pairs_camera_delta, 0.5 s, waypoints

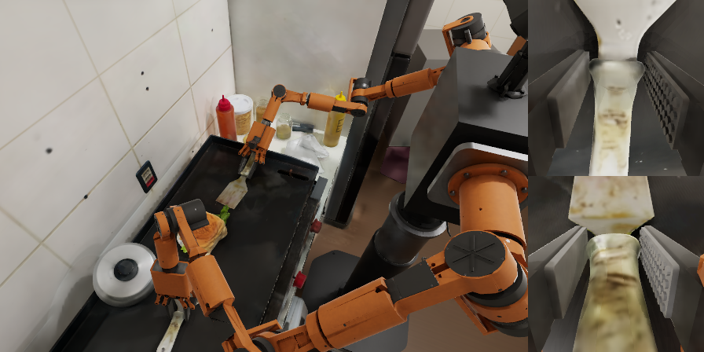R -70 -11 1138, -39 92 3, -87 -38 31, 34. L -225 365 815, -5 82 57, 99 10 -6, 35. Camera 1072, 0 -64 -77

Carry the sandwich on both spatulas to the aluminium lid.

R: position x=-2 y=-9 z=-13 rotation rx=+4.7 ry=+1.6 rz=-1.6 grip=-34 | L: position x=+4 y=-11 z=-9 rotation rx=-5.6 ry=-0.2 rz=+0.0 grip=-35
